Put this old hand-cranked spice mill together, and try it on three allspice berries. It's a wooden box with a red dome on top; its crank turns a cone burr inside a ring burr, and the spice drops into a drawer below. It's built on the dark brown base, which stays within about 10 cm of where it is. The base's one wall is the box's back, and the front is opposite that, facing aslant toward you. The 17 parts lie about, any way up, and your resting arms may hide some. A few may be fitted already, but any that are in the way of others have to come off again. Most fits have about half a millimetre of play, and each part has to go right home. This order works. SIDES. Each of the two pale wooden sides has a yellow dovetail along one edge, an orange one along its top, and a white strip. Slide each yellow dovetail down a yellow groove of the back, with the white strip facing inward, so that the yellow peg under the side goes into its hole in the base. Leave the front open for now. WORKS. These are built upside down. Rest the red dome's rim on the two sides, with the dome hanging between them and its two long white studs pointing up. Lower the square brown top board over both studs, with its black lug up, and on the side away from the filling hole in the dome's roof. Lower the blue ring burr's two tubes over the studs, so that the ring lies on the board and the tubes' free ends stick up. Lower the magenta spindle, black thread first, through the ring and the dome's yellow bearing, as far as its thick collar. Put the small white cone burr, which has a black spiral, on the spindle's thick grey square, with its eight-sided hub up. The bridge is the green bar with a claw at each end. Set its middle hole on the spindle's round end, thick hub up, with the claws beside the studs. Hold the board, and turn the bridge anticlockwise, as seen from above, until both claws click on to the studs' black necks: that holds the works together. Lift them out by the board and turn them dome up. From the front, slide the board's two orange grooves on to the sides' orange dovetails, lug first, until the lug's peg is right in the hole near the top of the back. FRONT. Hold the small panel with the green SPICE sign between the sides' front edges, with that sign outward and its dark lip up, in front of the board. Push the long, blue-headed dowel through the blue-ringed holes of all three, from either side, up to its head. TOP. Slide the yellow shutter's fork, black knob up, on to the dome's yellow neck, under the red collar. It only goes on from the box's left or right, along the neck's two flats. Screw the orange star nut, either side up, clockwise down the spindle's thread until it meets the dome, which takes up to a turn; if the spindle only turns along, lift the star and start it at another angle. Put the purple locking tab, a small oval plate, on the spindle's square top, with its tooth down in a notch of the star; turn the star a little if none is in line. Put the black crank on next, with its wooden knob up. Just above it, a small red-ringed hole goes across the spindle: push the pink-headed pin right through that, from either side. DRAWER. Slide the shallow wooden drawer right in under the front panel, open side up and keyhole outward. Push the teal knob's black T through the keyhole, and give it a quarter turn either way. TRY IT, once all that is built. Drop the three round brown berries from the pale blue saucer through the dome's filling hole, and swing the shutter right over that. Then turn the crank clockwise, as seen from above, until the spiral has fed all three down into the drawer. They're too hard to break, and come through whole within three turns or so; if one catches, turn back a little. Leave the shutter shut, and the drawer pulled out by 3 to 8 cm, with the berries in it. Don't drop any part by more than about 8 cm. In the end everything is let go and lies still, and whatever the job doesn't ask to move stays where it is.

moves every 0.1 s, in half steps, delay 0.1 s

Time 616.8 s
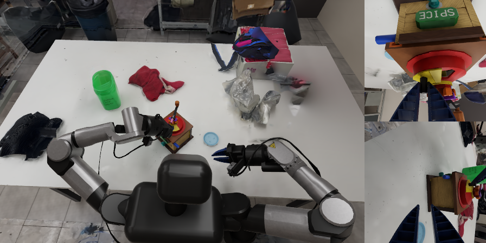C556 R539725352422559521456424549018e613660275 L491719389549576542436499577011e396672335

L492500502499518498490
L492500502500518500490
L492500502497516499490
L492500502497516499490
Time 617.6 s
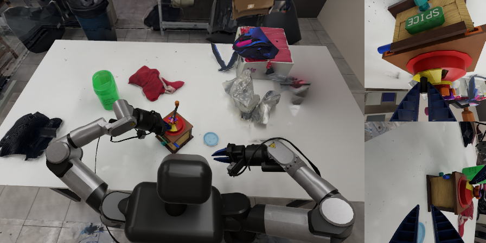C556 R539725352422559521456424549018e613660275 L488719389558577527459499591011e394676334

L493500504499516498490
L493500504500518500490
L493500504500518500490
L493500504498518501490e508522516
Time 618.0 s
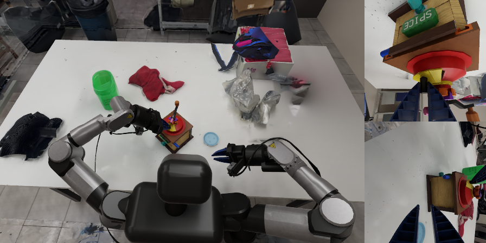C556 R539725352422559521456424549018e613660275 L487719390562576519472499596011e394678336

L493500504498516501490e511522517
L496498505499516498490
L494500506499518498490
L494500506500520500490
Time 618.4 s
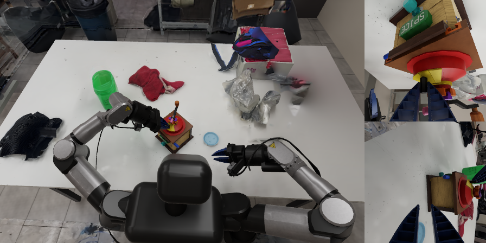C556 R539725352422559521456424549018e613660275 L486719391563577512483499599011e396681338

L494500506498520501490
L494500506498520501490
L496500505500516500490
L496500502500506500490
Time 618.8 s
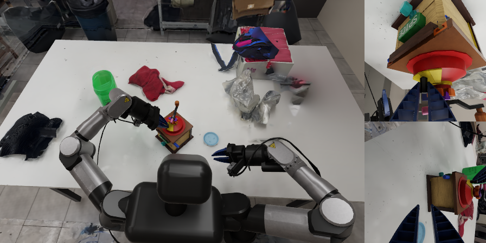C556 R539725352422559521456424549018e613660275 L485719392564577501500499600011e400683342

hold
hold
hold
L498500501500500500514
L498500501500500500509
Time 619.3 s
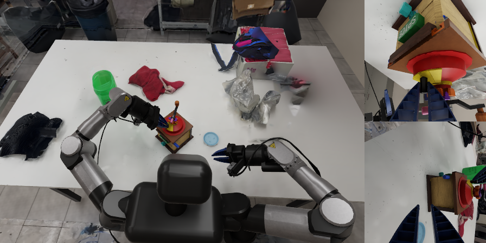C556 R539725352422559521456424549018e613660275 L485719392564577500501499600012e401683343

L498500501500500500506
hold
hold
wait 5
R494500510496500502482 L497492499
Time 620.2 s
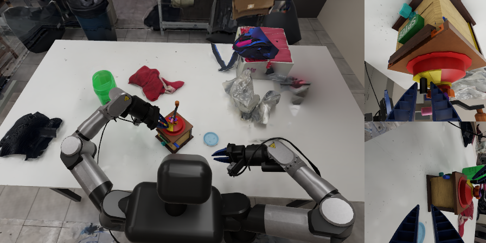C556 R539725352422559521456424549018e613660275 L484719392564577500501499600020e401683343

R488500520494502501482 L494486501
R484498525492502502494 L491482505500498500500
R485498526493502504500 L491480505501496497500
R485500526493502504500 L492480502
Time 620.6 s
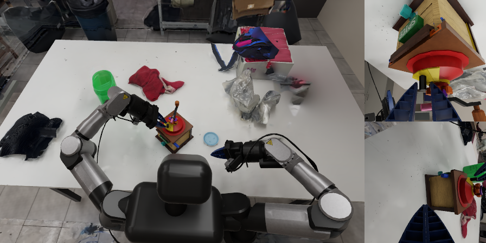C556 R537725356422559520458426553000e614662280 L483717392564577500500499600020e401683343

R484500525492502502500 L492482502
R484498525494500501500 L492484502500498500500
R489498517 L495486503e496482493
R487498518496500502500 L501486506502494499524e498482492
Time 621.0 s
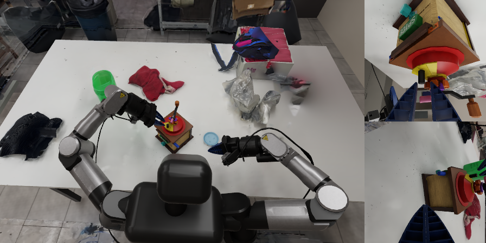C556 R534725360421559518460429557000e616666288 L481714393564576501499499600020e400681342

R487498523492502502500 L502488512502492499524
R483496527492502502500 L504488512501492497514
R483496527495502503500 L504488512501492497500
R482496525495500503500 L504486512501492497500
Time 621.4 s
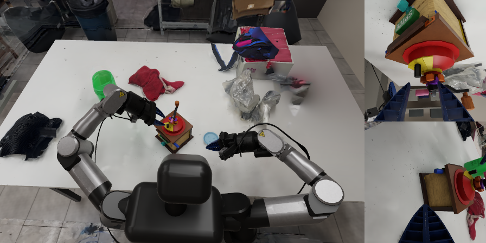C556 R532725365421559516462432562000e617670294 L482711395565576505494499600043e400679341

R484496525492502502500 L505486513502490499500
R483494527492502502500 L503486514502490499500
R488496520 L502490508
R488496520496500502500 L506492511501494497500
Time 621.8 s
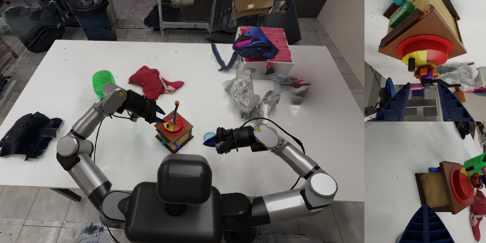C556 R529725370420559514464435567000e616674301 L482709397566575509488498599043e400678341

R486498521494502501500 L508492516501490497500e502484495
R482498525492502502500 L510490515501490497500e502482495
R484500525492502502500 L509488513501490497500
R485500526492502502500 L511490512501490497500
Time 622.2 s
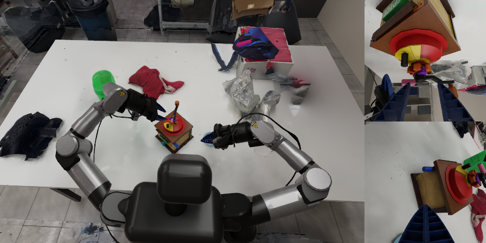C556 R526724374420558512465438570000e615677307 L484707400566573514482498598043e401676341

R485498526492502502500 L510490515501490497500
R483498527494502501500 L510490515501490497500
R489500517e491520525 L507494510501492497500
R489500517494500501500e491522525 L509494509501494497500
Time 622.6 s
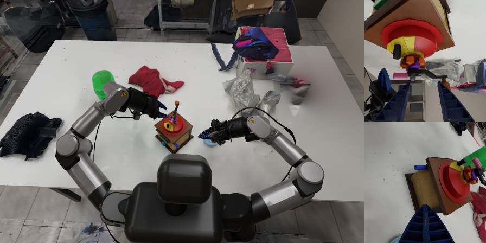C556 R523724379420558511467441574000e613680314 L486705403567572519475498597043e401675341

R487498523490502503500 L511492512501492497500
R483498527492502502500 L510490515501490497500
R484498525494502501500 L512490514501490497500
R484500525492502502500 L512490514501490497500
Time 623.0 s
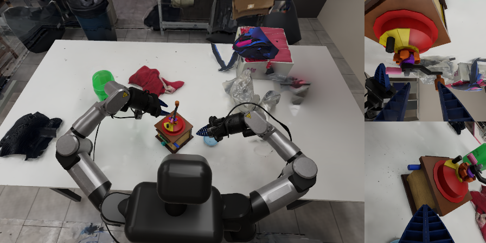C556 R521724384419558508469445578000e610683319 L487703406567571524468498595043e402674341

R485500526492502502500 L514490513503492496500
R486500525494502501500 L513492511503492496500
R488498520496500500500 L509494509501494497500
R489500517496500500500 L508494507501494497500
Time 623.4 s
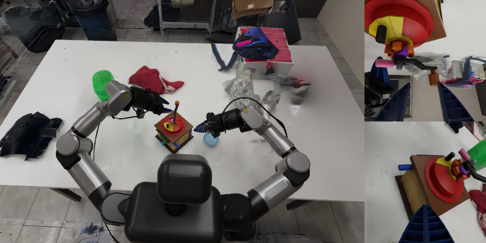C556 R518724388418557506470449581000e607685325 L489701408567569529462498593043e402673341

R489500517494502501500 L509494509501494497500
R490500515494502501500 L508494507501494497500
R491500514496502500500 L508494507501494497500
R491500514496500500500 L508496507
